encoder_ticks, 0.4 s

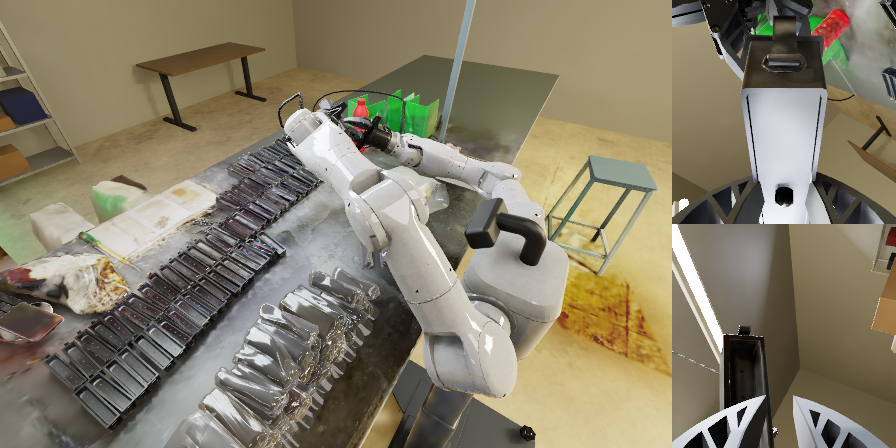R joints -27 -18 34 -85 161 25 23, 578 -276 387, 68 59 44, 47 11 -88, 15. L joints 132 96 -122 -52 -15 -32 23, 583 -209 434, 39 -89 -22, 59 43 -68, 28. Camera 30 562 819, 44 -62 -65, -82 -57 0
1746,1839,2432,1082,3877,2327,2309,15,3547,3141,656,1458,1872,1679,2315,28

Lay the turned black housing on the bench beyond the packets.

1749,1838,2431,1084,3867,2331,2301,16,3547,3141,656,1457,1873,1678,2316,0
